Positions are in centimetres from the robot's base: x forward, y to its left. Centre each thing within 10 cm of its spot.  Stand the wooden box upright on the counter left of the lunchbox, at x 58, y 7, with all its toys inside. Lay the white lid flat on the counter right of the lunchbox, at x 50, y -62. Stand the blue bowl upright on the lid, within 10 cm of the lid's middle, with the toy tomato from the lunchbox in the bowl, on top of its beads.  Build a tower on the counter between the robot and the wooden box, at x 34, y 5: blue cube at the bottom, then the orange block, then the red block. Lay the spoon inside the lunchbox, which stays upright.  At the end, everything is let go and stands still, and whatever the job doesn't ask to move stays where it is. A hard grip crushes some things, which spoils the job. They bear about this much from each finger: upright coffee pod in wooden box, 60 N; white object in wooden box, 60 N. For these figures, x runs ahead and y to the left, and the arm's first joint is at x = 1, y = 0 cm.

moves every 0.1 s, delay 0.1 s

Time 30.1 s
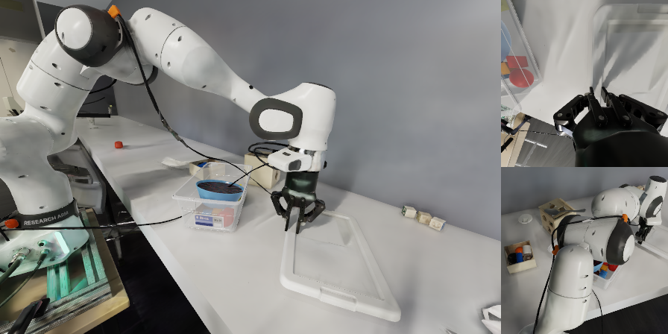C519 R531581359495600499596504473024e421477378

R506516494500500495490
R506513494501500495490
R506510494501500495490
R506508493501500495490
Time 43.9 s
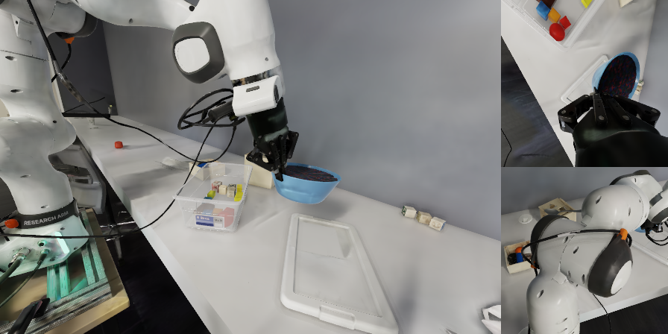C519 R521541353532592521576462552004e388453372

R536502475502504498496
R540504473503505498496
R531503478502504499496
R525514482502503499496
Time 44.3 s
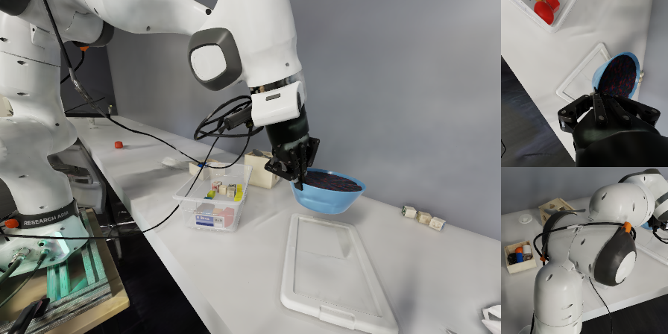C519 R531544346535591520578459548004e397458372

R519524487
R517532489502502499496
R514524491
R511526493
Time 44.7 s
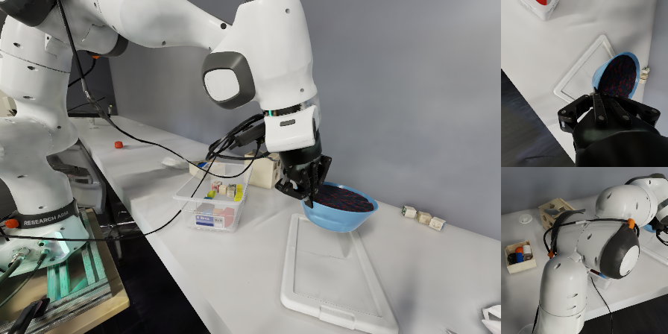C519 R535553342535592520580460545004e405462372

R509528496
R507531497501500497496
R505526497
R502525497
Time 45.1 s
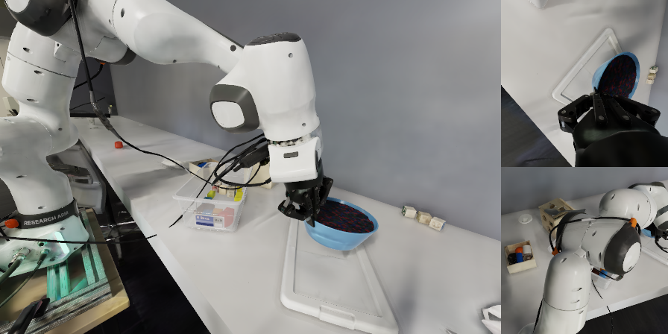C519 R537563341535592521580460545004e410466372

R501520497
R501516498500501497496
R500512498500501497496
R499509499
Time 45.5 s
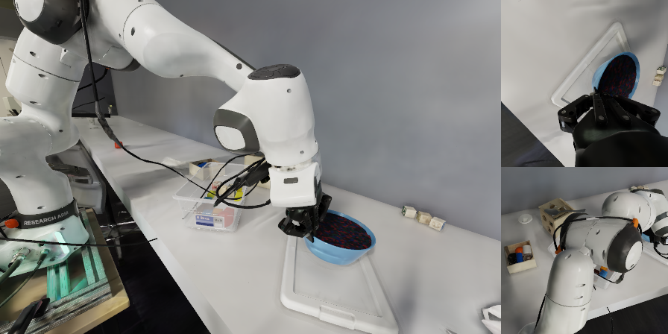C519 R538572341535592520580460545004e414469371

R498506499
R498503499
R498502498
R498502498
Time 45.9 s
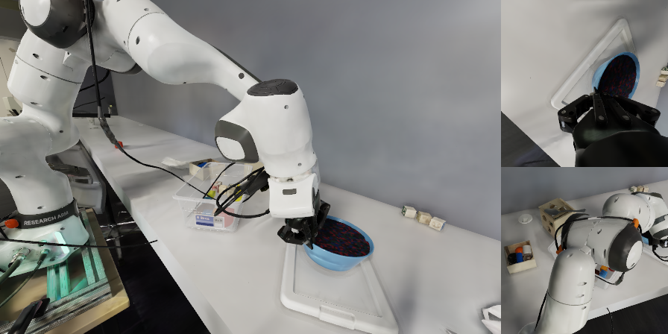C519 R538576341535591520579460545004e415471371

R498504499
R497504499
R497503499
R496503499
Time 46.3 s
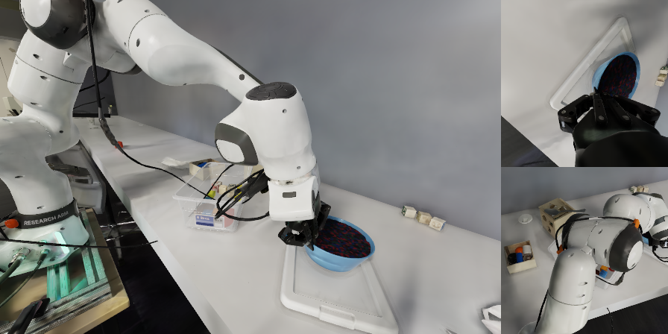C519 R539577341536591520579459545004e416471371

R496502499
R496502499
R496502499500501499519
R495502499500500499519
R495501500501500500517
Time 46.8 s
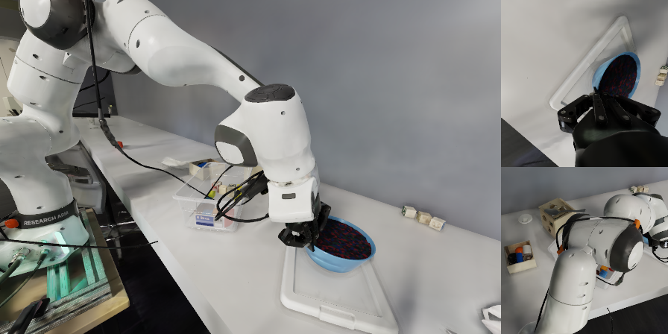C519 R539578341537591520579458545010e416471371

R495499501501500500507
R497496501
R497495501
R498496502
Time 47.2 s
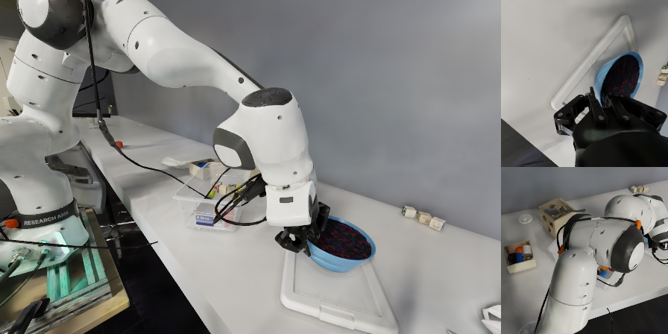C519 R538578340537591520579458545022e415471370

R498497501
R498499501
hold
hold
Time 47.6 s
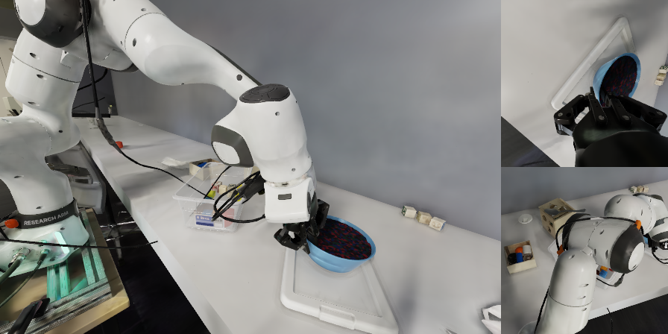C519 R538577341537590521579457544022e415470370

hold
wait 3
R496480497500502501500
R491459494499503501500
R488445495498506502540
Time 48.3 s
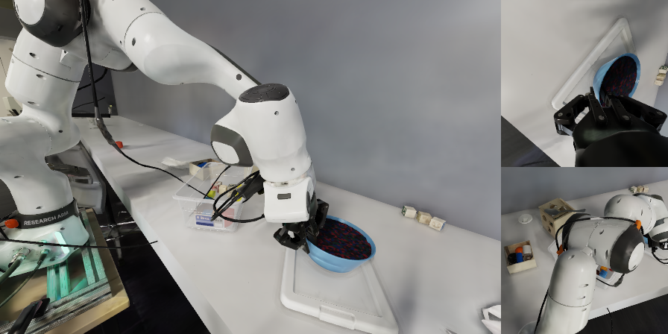C519 R538575340538590520579457544022e412469370

R483438498498509503540
R472449510498510504538
R463464519498510505528
R457477524499510505519
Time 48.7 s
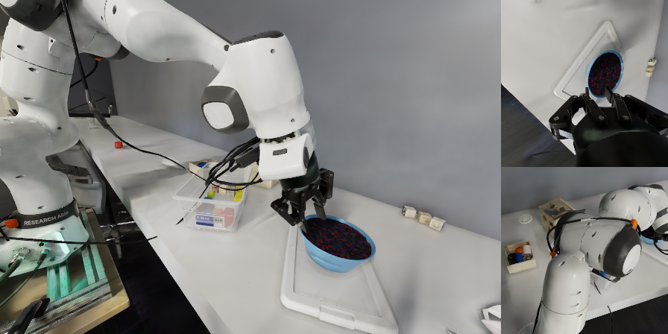C519 R535558340540591515582458539053e404462372

R453489526498509504510
R452495525498509503500
R451499525498508502500
R462499518498506501500
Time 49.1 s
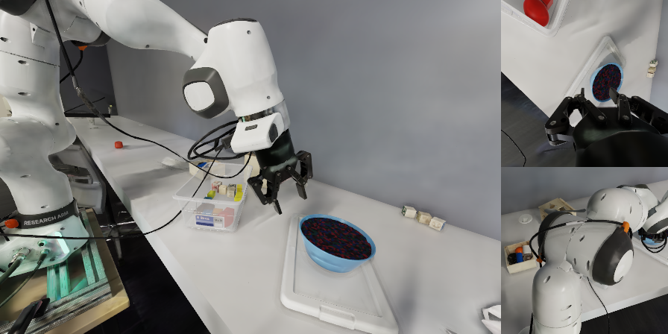C519 R524555348537592513585461535063e394456373

R462498518498506501500
R462497518498507501500
R458497521498508500500
R467497517498506500500
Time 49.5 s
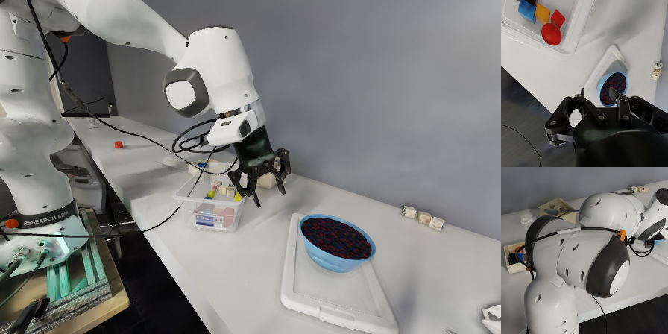C519 R514555354536593510587463532063e384452372

R466497519499506499500
R465496520499506499500
R461496523499507500500
R470496519499506499500
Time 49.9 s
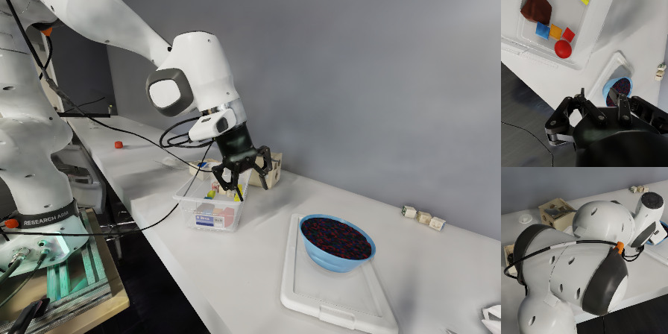C519 R504556360535593507589464529063e374449370

R468495520499506499500
R467495519499507499500
R462496520498508499500
R471496514499507499500
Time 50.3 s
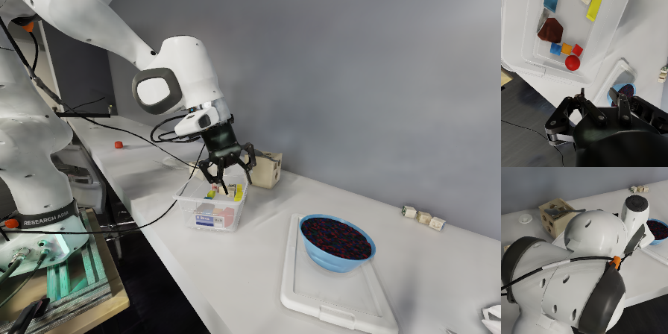C519 R494556368534594505590466526063e364448369

R469496514499507499500
R469496514499507499500
R467497515498507499500
R472497512499507499500
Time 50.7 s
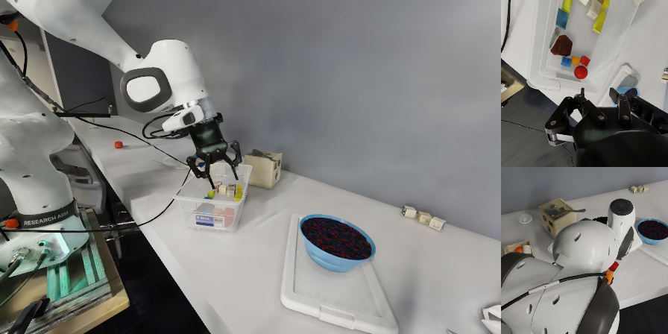C519 R483556376534594502591466522063e354448368

R481504508499506499500
R489510502499505499500
R496514499499505499500
R501514498499505499500
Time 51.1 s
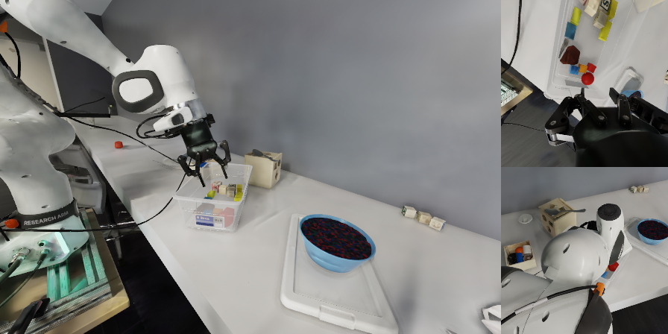C519 R477558379534594501592466520063e349448368

R504513498499504499500
R507511498499504499500
R508511498499504499500
R508511497499504499500
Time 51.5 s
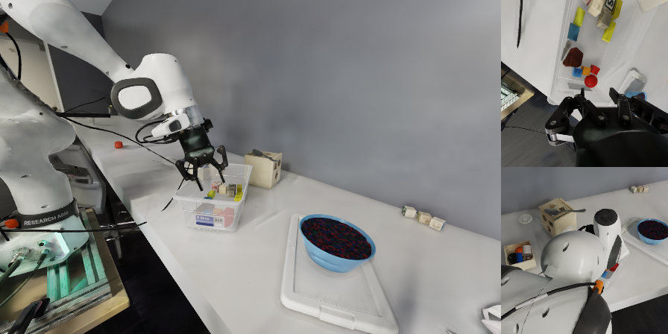C519 R476562381534594501592466519063e350448369

R508511497499504499500
R508509497499504499500
R509506496499504499500
R509503496499503499500
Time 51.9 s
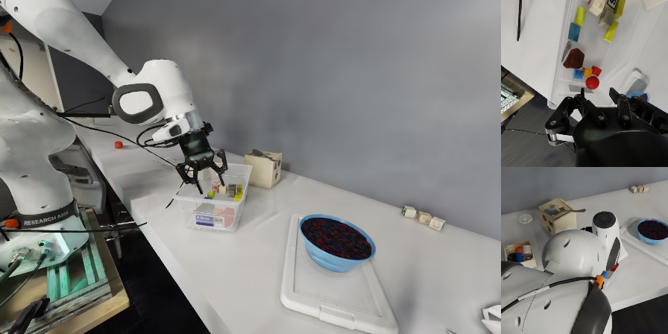C519 R475564381534594501592467519063e352448370

R509501495499503499500
R509500495499503499500
R509500495499503499500
R508500496
